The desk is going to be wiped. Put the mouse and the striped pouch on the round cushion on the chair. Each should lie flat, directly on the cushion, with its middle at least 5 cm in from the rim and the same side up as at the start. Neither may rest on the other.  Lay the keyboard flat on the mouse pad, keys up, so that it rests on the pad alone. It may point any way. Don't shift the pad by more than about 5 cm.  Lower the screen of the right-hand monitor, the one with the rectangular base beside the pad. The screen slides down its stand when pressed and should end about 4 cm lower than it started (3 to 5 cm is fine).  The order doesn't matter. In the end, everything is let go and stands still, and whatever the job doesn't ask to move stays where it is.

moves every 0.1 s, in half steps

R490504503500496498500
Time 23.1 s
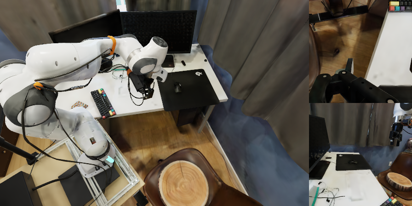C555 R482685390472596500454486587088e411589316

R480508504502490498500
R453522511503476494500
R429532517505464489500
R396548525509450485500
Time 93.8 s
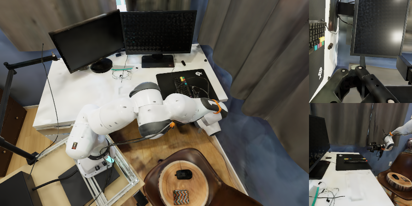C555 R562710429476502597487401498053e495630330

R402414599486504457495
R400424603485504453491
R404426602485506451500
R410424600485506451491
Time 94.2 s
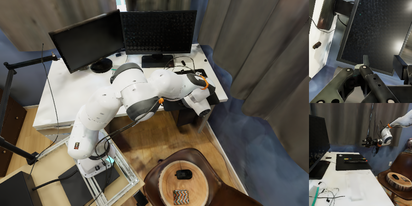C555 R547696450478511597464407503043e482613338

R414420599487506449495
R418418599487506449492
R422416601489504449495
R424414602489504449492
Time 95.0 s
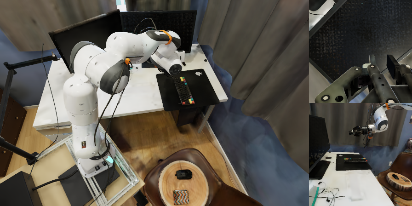C555 R517671486492530595423437513024e454597349

R444402620495504448495
R449400626497504450491
R451398632497504450495
R453400633499504450491
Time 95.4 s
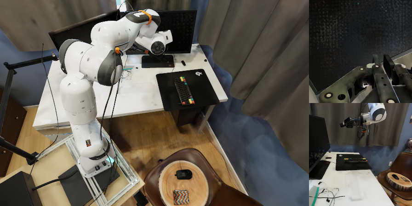C555 R503656503501535594410460516014e447596354

R456402639497502450495
R463410647497502452490
R467416652497504454500
R481434651500504462492
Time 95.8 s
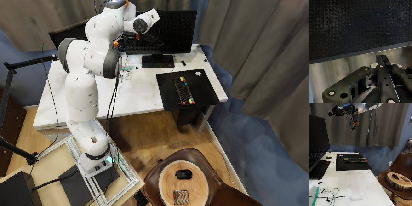C555 R490642521510537592402485516003e444599363

R491452646503506468500
R506476634502506478500
R513490625502504482500
R520500621503504486500
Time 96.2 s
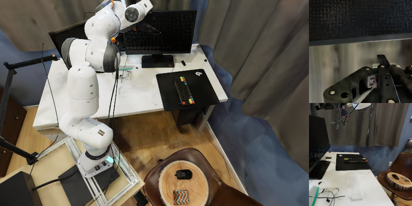C555 R485637537515536592402496518000e440606376

R520508619503502488500
R520516619501500492500
R516522617499500494500
R516520601
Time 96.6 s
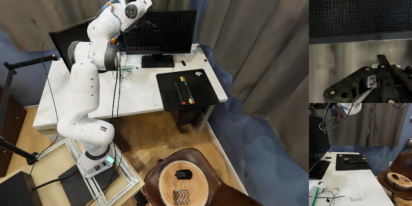C555 R486639550517535592402498519000e438616387

R515518585501498494500
R511512563501498494500
R510508543499498494500
R511504531497498494500
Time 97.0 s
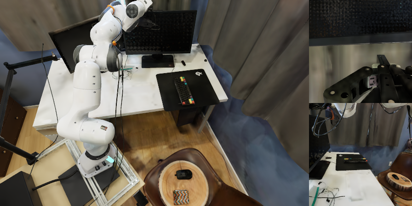C555 R486640556518534592402498520000e438624393

R508504523497498494500
R508506519497498494500
R506510519496498496500
R508508517
